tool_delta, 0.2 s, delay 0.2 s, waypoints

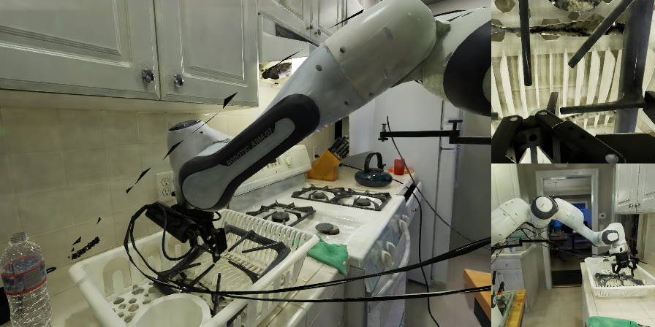R -115 321 578, 2 96 27, -77 -16 62, 85. Camera 385, 0 15 99, 100 3 0

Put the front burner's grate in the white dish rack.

R506497504502502498460
